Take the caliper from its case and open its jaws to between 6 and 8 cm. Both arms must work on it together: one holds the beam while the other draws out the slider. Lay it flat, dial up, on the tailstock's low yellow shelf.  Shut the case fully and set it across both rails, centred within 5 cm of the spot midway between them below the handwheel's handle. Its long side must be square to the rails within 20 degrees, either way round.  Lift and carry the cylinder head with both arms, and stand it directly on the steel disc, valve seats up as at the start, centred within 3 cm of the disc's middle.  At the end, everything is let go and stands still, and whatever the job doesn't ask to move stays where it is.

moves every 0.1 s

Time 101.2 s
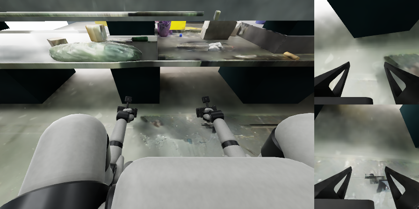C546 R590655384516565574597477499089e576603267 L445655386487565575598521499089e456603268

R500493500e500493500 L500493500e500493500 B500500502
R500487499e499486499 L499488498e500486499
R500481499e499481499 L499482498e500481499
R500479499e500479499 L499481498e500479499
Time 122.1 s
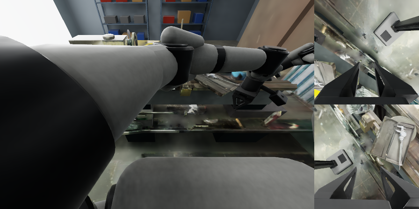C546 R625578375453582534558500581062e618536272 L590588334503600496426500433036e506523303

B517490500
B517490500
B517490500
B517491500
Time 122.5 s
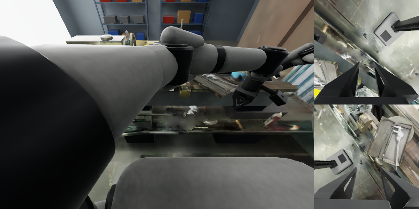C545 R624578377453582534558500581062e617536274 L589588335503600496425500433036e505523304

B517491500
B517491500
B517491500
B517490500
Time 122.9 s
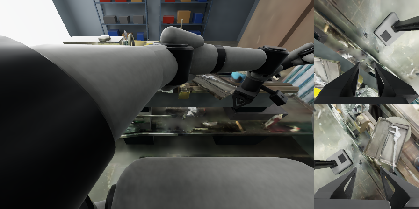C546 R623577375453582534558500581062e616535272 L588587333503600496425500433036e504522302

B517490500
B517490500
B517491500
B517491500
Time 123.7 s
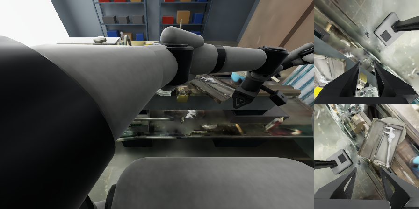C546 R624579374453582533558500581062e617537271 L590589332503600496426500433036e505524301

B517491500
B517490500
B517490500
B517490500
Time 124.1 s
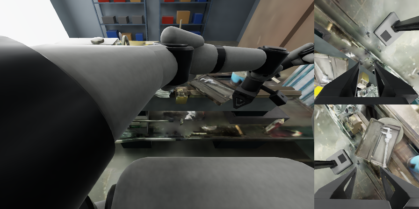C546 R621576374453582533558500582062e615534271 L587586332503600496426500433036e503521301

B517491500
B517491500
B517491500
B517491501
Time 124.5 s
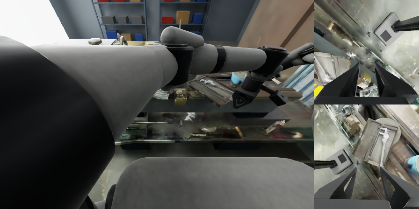C546 R625579375453582533558500581062e618537272 L591589334503600496426500433036e506525302

B517491500
B517490500
B517490500
B517490500
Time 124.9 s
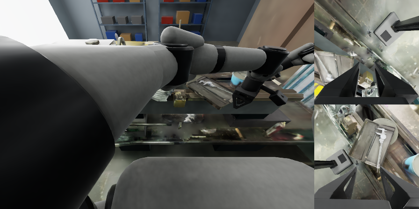C546 R627581372453582533558500582062e621539269 L593591330503600496426500433036e508526299

B516491500
B516491500
B516491500
B517491500
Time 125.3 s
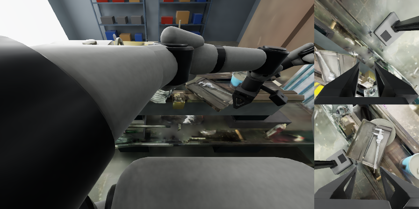C546 R626579374453582534558500581062e620537271 L592589332503600496426500433036e507525301

B517491500
B517491500
B517490500
B517490500
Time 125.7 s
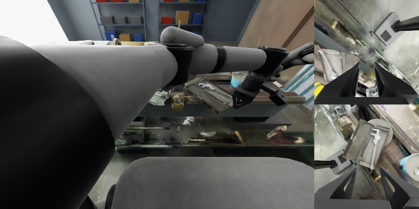C545 R625573374453582533558500582062e619531271 L591583333503600496426500433036e506518301

B517490500
B517491500
B517491500
B517491500
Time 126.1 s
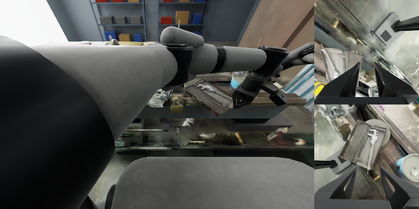C546 R626577377453582533558500582062e620535274 L592587335503600496426500433036e507522304

B517491500
B517490500
B516490500
B516490500
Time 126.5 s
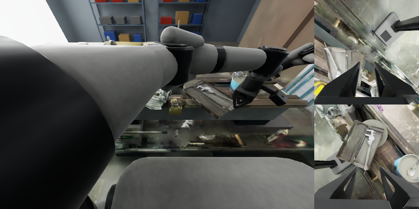C546 R624579375453582534559500581062e617537272 L590589333503600496425500434036e505524302

B516491500
B517491500
B517491500
B517491500
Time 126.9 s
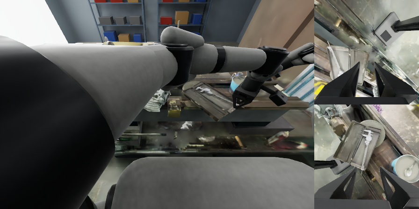C545 R626577373454582534560500580062e618535271 L591587332503600496424500435036e506522303

B517491501
B517491500
B517491500
B517490500
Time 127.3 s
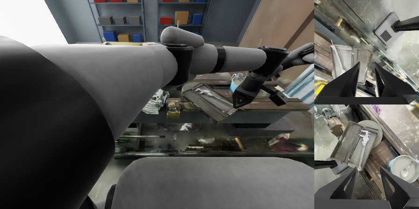C546 R624579374453582533558500582062e618537271 L590589332503600496426500433036e506524301

B517490500
B517490500
B517491500
B517491500
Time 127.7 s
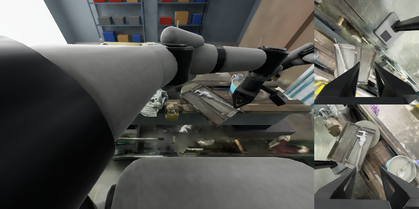C546 R624578374453582533558500581062e618536271 L590588332503600496426500433036e505523301

B516491500
B516491500
B516490500
B517491500
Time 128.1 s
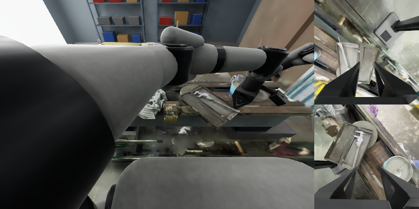C546 R623579374453582533558500582062e617537271 L589589332503600496426500433036e504524301

B517490500
B517491500
B517491500
B517491500
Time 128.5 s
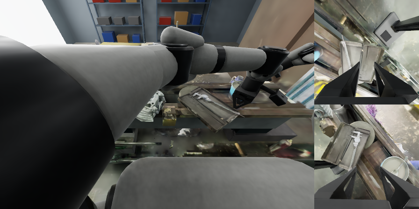C546 R626579374453582534559500581062e619537271 L591589332503600496425500434036e506525302

B517491500
B517490500
B517490500
B517490500
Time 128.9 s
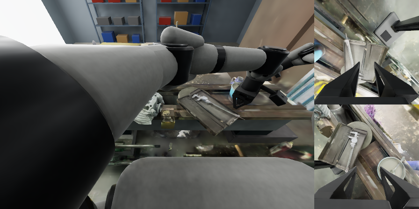C547 R621575375453582534559500581062e613533272 L586585333503600496425500434036e501521303

B517491500
B517491500
B516491500
B516491500
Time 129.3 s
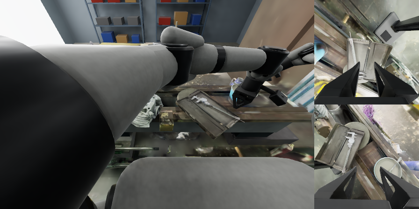C546 R626579374453582534559500581062e619537271 L592589332503600496425500434036e507525302

B516491500
B517491500
B517490500
B517490500
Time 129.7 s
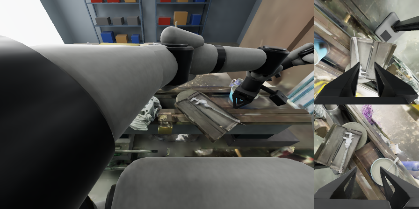C547 R623575373453582534558500581062e617533270 L589585331503600496425500434036e504521300

B517490500
B517491500
B517491500
B517491500
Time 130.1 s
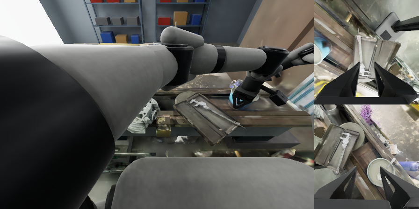C547 R625580374453582534559500581062e618538271 L591590333503600496425500434036e506525302

B517491500
B517490500
B517490500
B517490500
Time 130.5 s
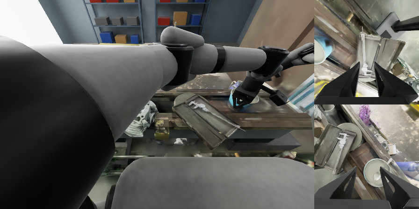C546 R627578379453582533557500582062e621536276 L593588337503600496426500433036e509524305

B516491500
B512493500
B508496500
hold
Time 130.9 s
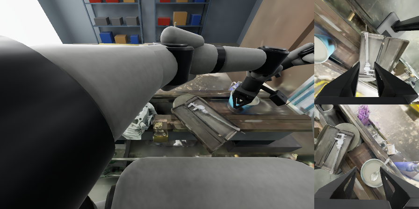C546 R625578374453582534558500581062e618536271 L591588332503600496425500433036e506523301

hold
hold
hold
L500514500
L499529500
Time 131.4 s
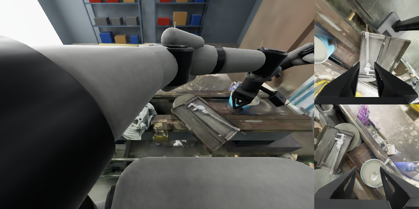C546 R625578374453582534558500581062e618536271 L591591332503600497426500433036e506525301

L499537499500499500500
L500526500
L501521499
L501520499
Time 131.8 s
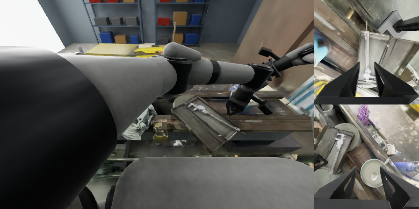C546 R625578374453582534558500581062e618536271 L590602333503600497426500432036e507530302

L500520499
L501515499
L502512499
L502510499
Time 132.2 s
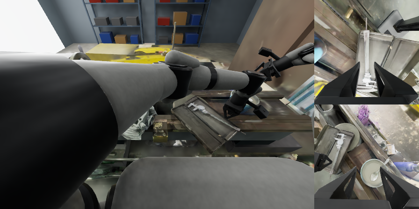C546 R625578374453582534558500581062e618536271 L590608333503600496426500432036e508533302

L501509499
L501508499500500500500
L501508499
L501508499
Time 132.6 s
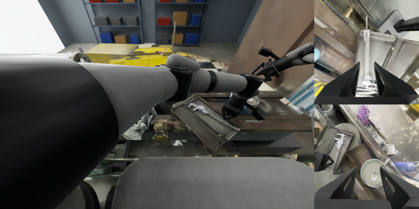C546 R625578374453582534558500581062e618536271 L590611333503600496427500432036e508535301

L501506498
L501503499
hold
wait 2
L502509498
